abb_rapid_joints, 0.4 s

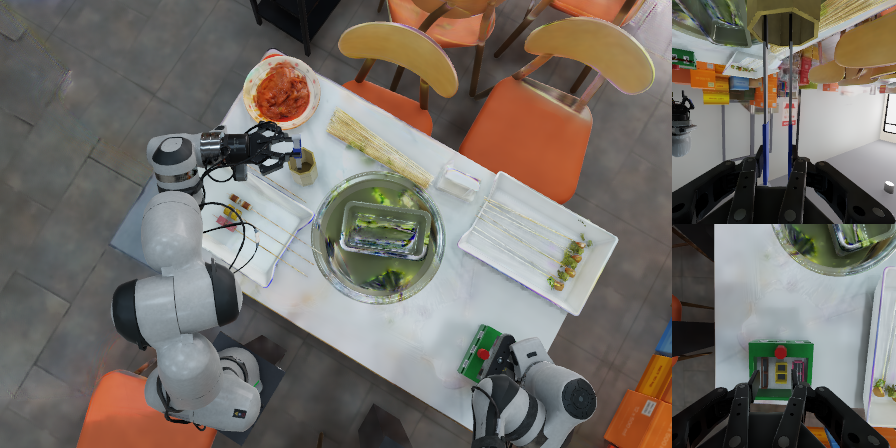R joints 8 -18 -13 -148 0 130 -98, 412 -296 212, 0 9 -100, 100 6 0, 44. L joints 17 27 26 -114 -92 79 -43, 603 420 296, 56 -83 -4, 82 56 -3, 36. Camera 352 144 1475, 12 8 -99, 52 -85 0
T_ROB_R: MoveAbsJ [8.5,-18.2,-13.4,-148.5,0.3,129.7,-97.9], vmax, fine, tool0;
T_ROB_R: g_MoveTo 44.2;
T_ROB_L: MoveAbsJ [16.6,26.6,25.9,-114.1,-91.9,78.5,-43.1], vmax, fine, tool0;
T_ROB_L: g_MoveTo 36.4;

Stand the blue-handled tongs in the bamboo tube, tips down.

T_ROB_R: g_MoveTo 43.9;
T_ROB_L: MoveAbsJ [18.8,35.2,23.4,-112.0,-93.5,77.5,-35.6], vmax, fine, tool0;
T_ROB_L: g_MoveTo 35.2;
